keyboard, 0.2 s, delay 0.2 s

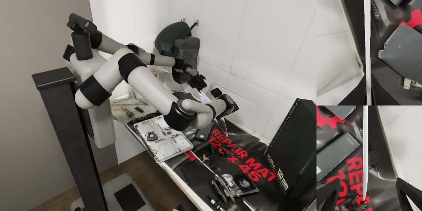R 340 610 830, 13 76 64, 89 -37 27, 75. L 268 626 1076, 40 92 -1, -89 38 -26, 4. Camera 802, 0 56 83, 100 0 0

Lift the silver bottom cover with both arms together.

R> d1 f3 w3 L> x4
